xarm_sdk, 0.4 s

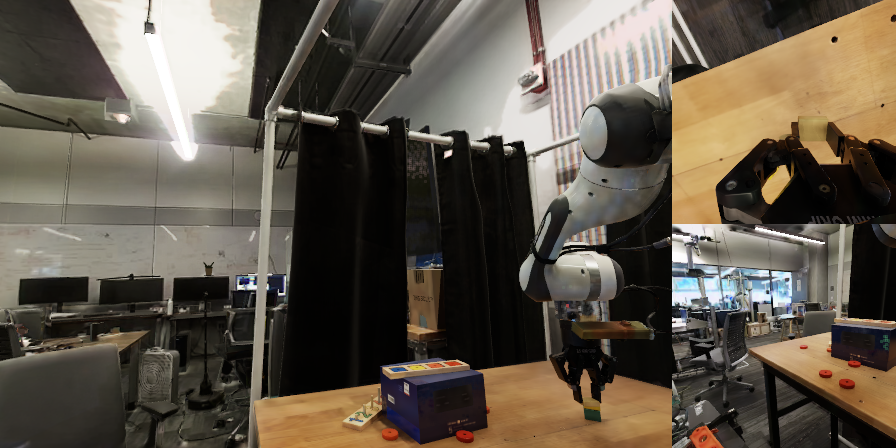R 434 -323 79, 1 1 -100, 46 89 2, 32. Camera -66 501 370, 90 -40 15, -40 -92 -3
arm.set_servo_cartesian([434.1, -322.9, 78.9, 179.1, 0.1, 152.6])
arm.set_gripper_position(325)

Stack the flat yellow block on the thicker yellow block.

arm.set_servo_cartesian([464.1, -379.7, 93.0, 180.2, 0.1, 129.7])
arm.set_gripper_position(2)
